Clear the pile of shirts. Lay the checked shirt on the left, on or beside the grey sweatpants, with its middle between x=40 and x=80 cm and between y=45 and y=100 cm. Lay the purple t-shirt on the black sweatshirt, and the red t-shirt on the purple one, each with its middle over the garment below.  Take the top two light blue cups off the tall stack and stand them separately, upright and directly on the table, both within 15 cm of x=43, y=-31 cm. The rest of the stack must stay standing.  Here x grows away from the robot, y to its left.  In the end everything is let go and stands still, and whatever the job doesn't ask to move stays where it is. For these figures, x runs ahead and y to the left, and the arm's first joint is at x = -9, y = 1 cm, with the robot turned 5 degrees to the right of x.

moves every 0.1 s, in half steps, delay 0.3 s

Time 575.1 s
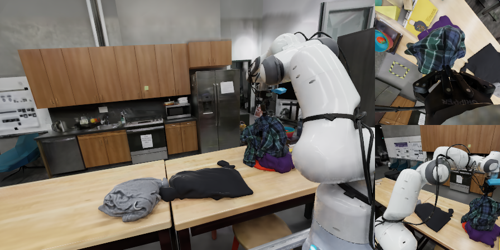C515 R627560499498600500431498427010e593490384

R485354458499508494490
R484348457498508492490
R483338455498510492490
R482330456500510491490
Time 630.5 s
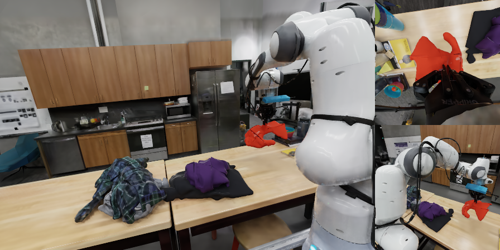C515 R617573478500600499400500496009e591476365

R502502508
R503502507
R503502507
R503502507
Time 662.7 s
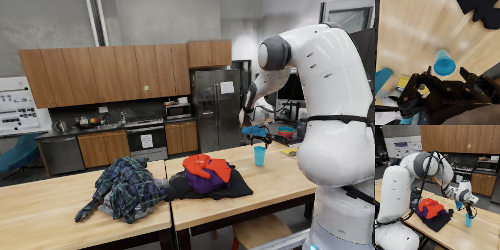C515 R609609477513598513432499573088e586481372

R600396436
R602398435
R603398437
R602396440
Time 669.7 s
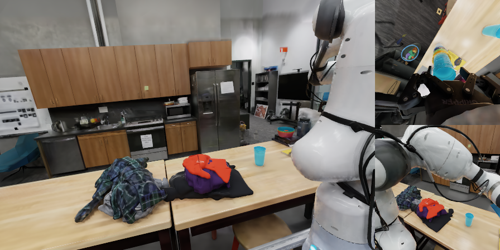C515 R687566437511598515431497572088e604469341

R519502513497502495500
R518502511497502495460
R518502511497502495460
R516502510498502496460
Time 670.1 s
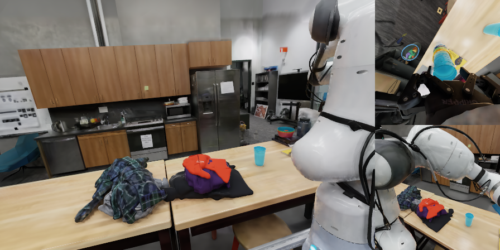C515 R689566438512598515431498572088e604470343

R510502508498500496460
R505504506499500498460
R503506501499500498460
R502506499500500500460
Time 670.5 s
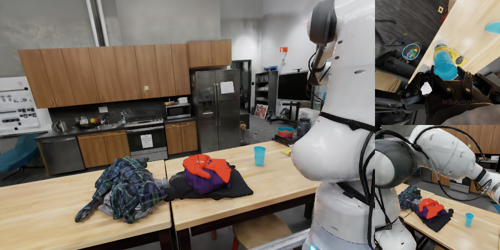C515 R691566439514598514431499573073e604470345

R501504497
R501504497
R499504498
R499504498
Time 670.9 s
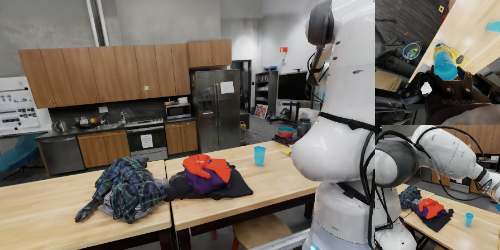C515 R691566439514598514431500573073e604470346

R499504498
R499504498
R499504498
R499504498
R499504498
R499504498
R497504499
R497504499
R497504497
R497504497
R497504497
R497504497
R497504497
R497488497
R497472497
R497448497
R497424497
R497386497
R496354495
R493338494
R490336492
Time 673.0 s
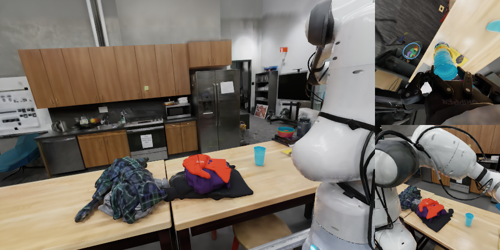C515 R692562440515598514431500572073e604470345

R489362490
R489388490500506500490
R489422490497506499490
R489448490497506499490
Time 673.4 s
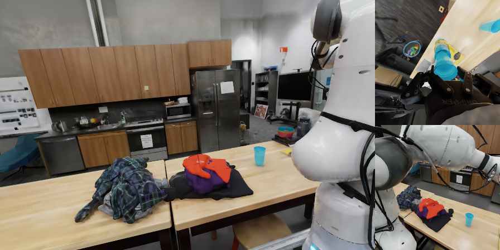C515 R692544440514598515429499571073e604469341

R489460490497506499490
R488466488497508499490
R488466488497508499490
R488466488497506499490
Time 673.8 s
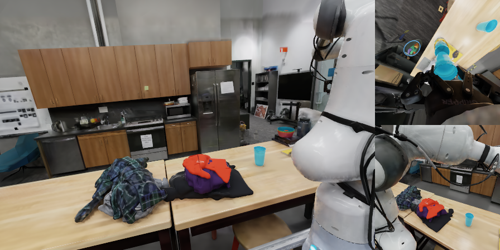C515 R692539441514598516429499571073e604469339

R489468490
R492476493
R495486494
R498496496
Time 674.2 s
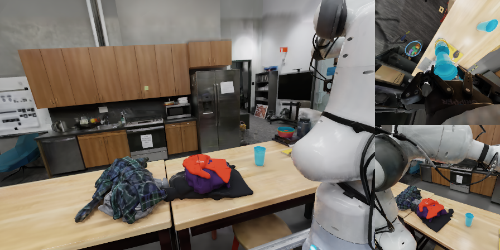C515 R691536440515598514431500572073e604469338

hold
R499506503
R500508504
R501506502
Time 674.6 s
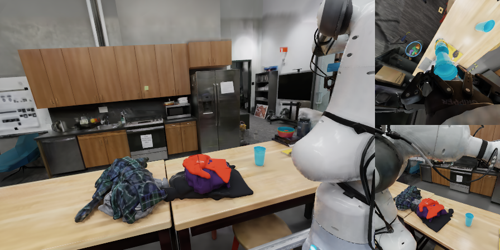C515 R691533439515598515431499573073e604469337

R501506502
R503506501
R503506501
R503504501
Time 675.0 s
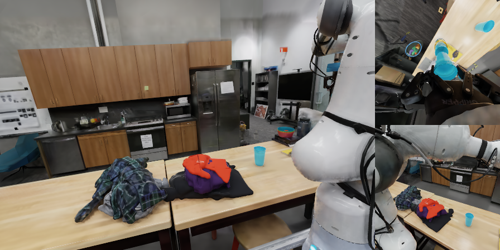C515 R690533439515598514431499573073e604469337

R503502503
R503500503
R503500501
R503498501
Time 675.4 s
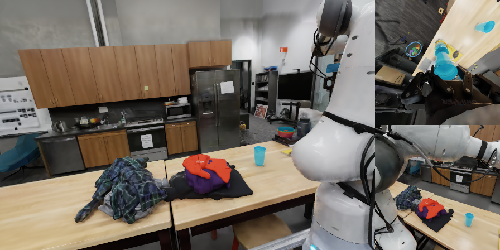C515 R690534439514598514431500573073e604469337

R503498501
R487498510
R472498522
R450498534
R432500543
R421502548
R417504545
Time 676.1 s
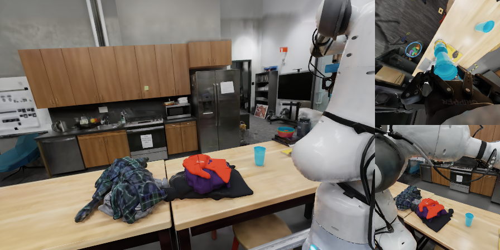C515 R688534441515598514432500573073e604469338

R417510540
R420518537
R426532534
R427546534
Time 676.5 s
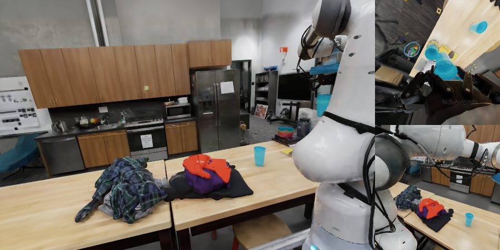C515 R676535450515598513432501573073e602469339

R450538521
R457550517
R464562517
R461576520
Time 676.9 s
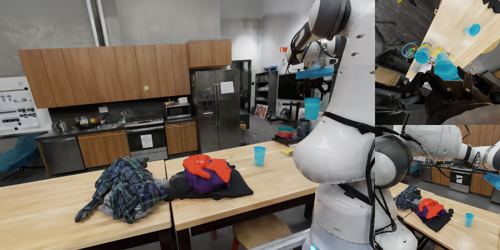C515 R665540455515598513431501573073e601469340

R470562516
R468566517
R469570519
R465580520
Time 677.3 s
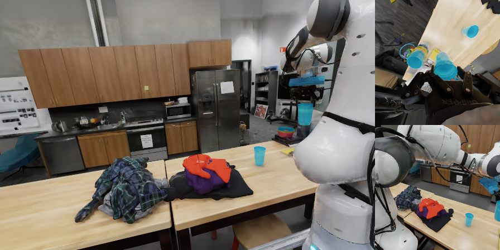C515 R660549458515598513431500573073e600469341

R473564517
R471568518
R470570521
R464580523
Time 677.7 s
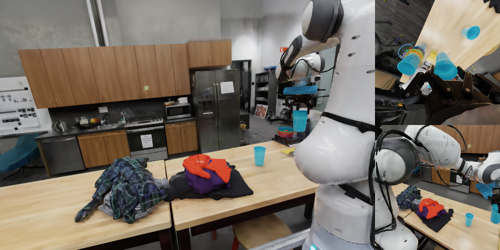C515 R656560460516598513431501572073e599469345

R469564519
R467570520
R466572522503502505490
R463582524503502505490
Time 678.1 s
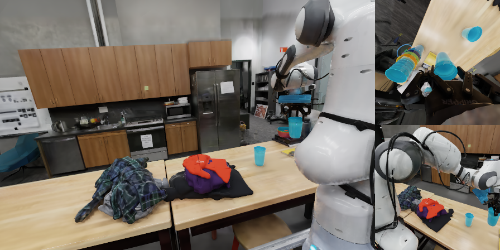C515 R652570463516598513431502572073e598470349

R472566520
R472570520
R470572521
R464580523
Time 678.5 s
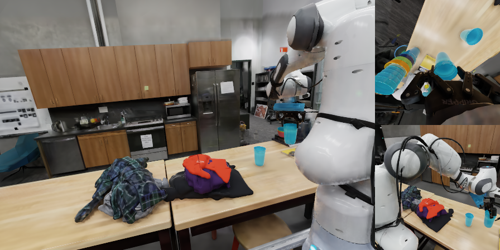C515 R647580466516598513431502572073e596472355

R472564520
R477572517
R483578515
R484586512
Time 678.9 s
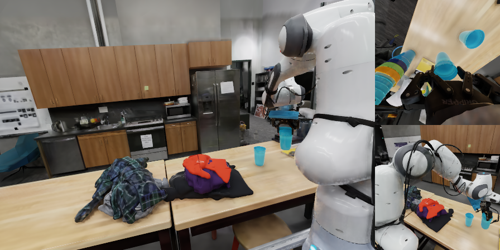C515 R642591468515598513430501572073e594475362

R489570510
R496566506
R502556504
R505550502
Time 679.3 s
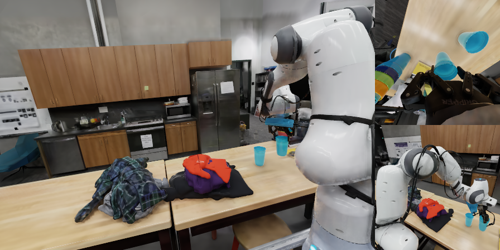C515 R639602470515598513431501573073e593478368

R507546501
R507532501
R507528501
R507522501
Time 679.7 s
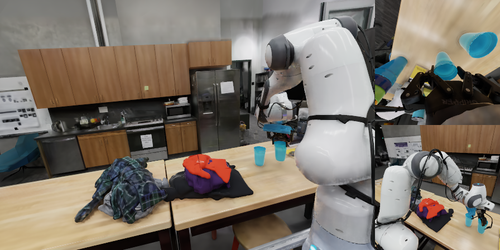C515 R638610471516598513432501573073e591481373

R507522501
R507518501
R507518501
R505518502
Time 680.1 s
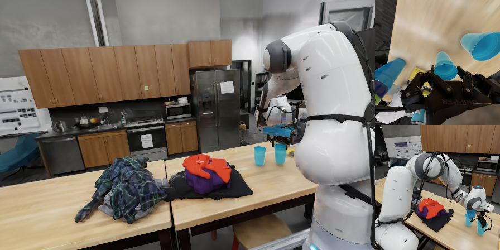C515 R638613471516598513432501574073e591483376

R505520502
R507516501
R507512501
R507506501
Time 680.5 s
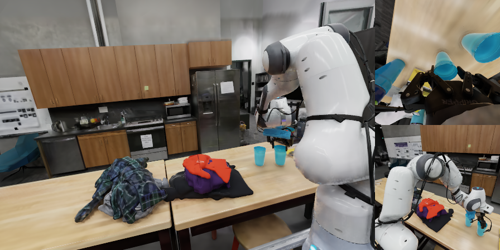C515 R638616471516598513432501573073e591484377

R507502501
R507502501502498504516
R507502501501498502516
R504502500501498502516
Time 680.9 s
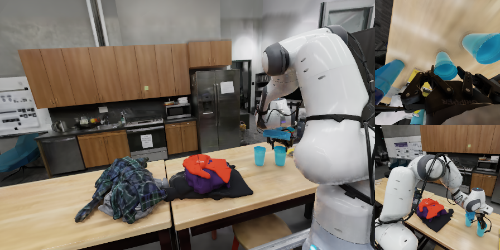C515 R638617471515598513432501573073e591484378

R501502502500500500509
hold
hold
hold
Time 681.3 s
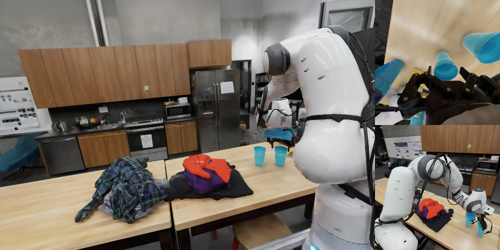C515 R639617470514598514431500573088e592484378

hold
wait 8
R504480498
R504460498
R499420489
